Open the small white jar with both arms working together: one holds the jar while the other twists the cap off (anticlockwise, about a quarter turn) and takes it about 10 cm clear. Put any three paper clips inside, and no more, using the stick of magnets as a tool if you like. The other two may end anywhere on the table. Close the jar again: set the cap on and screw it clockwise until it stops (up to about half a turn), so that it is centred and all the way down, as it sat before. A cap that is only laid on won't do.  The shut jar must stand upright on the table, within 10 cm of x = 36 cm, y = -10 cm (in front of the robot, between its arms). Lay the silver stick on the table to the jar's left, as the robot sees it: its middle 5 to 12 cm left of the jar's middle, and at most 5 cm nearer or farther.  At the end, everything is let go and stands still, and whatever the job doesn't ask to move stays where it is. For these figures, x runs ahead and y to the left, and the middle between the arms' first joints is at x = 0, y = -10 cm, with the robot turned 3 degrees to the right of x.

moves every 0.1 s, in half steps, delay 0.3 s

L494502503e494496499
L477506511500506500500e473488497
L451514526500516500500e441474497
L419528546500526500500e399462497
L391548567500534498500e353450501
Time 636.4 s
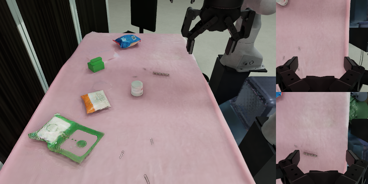C540 R550555473498600501600502496085e671473467 L544556351500600502600500494085e661472341

L367572586498542496500e314448509
L353598603497548494500e281456523
L346622618497552494500e261472539
L348644630495554494500e251494555
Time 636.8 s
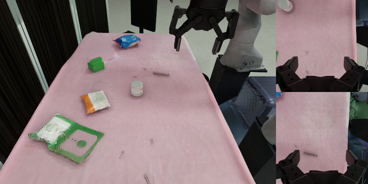C540 R550555473498600501600502496085e671473467 L533559358498600502598503481085e649469341

L359662637495554494500e254518570
L373674639495554494500e268542581
L393678635496550496500e288560587
L411672623496546498500e316572585
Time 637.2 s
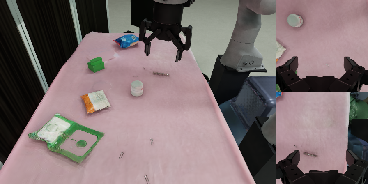C540 R550555473498600501600502496085e671473467 L516573374498600502592502460085e625465345

L429656603496540498500e350576580
L445628579496534500500e385568565
L455590549498524500500e421554547
L466552524498516502500e453534530
